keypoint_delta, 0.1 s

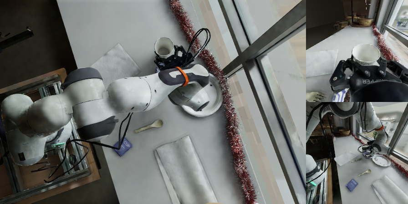R 44 1164 372, -46 35 82, 87 -2 49, 82. Camera 1255, 0 99 10, 100 0 0

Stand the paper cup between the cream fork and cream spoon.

R493458496503496501495500497
